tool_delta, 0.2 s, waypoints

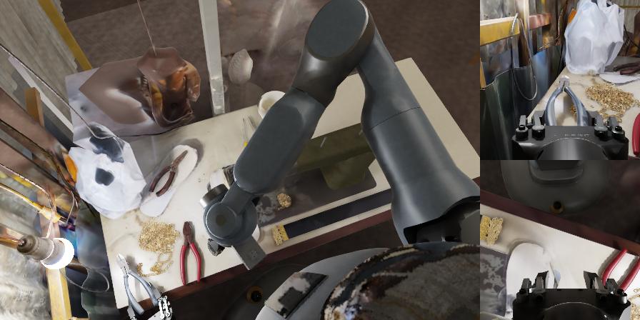R -35 879 150, -7 100 3, -79 -3 -62, 53. L -248 900 30, -54 40 74, 81 0 59, 59. Camera 939, 0 92 40, 100 0 0

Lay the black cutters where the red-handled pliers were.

R515470502498497494501 L484489500502498499460
